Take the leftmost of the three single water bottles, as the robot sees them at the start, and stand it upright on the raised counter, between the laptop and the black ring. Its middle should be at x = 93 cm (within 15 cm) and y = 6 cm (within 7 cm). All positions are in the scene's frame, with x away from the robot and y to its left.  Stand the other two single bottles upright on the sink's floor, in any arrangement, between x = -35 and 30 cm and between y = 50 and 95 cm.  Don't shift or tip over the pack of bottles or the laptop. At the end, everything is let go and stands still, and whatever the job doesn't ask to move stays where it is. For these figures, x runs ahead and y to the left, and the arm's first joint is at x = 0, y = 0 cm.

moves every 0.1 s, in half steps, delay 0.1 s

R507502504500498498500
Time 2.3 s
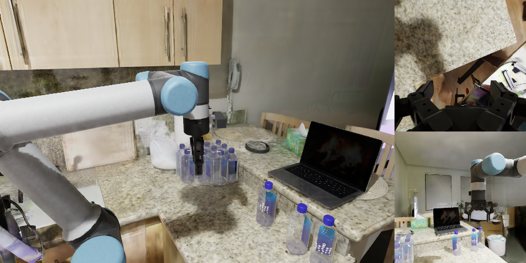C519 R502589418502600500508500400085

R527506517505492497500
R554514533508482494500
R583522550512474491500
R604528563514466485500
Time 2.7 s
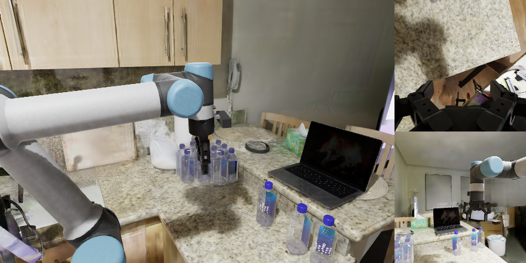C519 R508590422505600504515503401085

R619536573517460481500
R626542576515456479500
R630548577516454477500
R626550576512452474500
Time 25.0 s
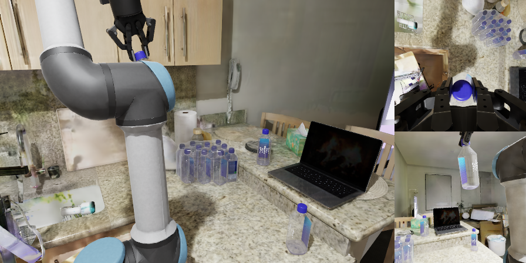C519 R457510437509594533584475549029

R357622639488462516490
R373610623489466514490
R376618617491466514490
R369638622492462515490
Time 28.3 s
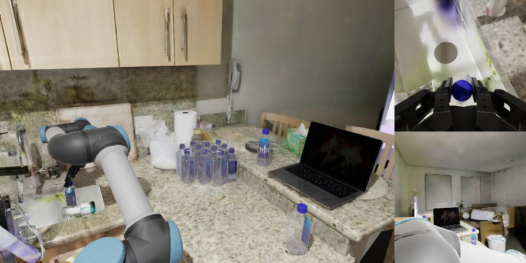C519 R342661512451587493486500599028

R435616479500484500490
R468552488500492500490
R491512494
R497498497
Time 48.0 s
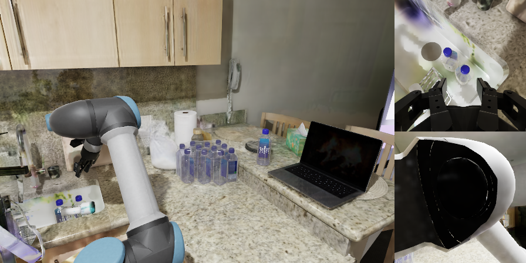C519 R367637509454587516533500594046

R516480493
R504500501
hold
hold
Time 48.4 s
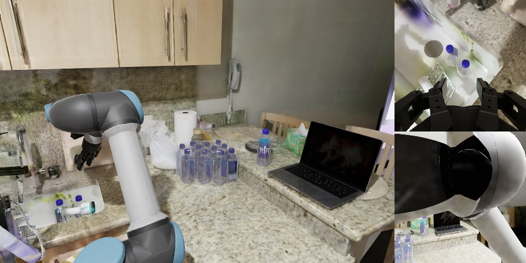C519 R370631507456588516535500594046

hold
hold
hold
hold
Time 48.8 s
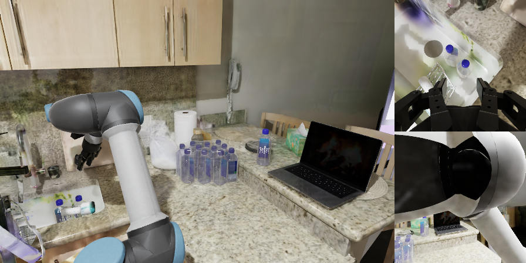C519 R371631507456588516535500594046

hold
hold
hold
hold
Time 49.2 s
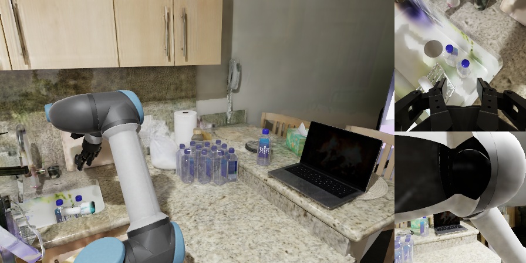C519 R371631507456588516535500594046

hold
hold
hold
hold
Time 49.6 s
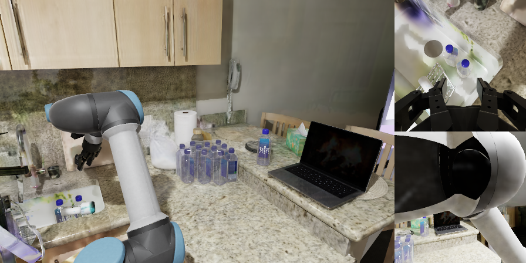C519 R371631507456588516535500594046

done
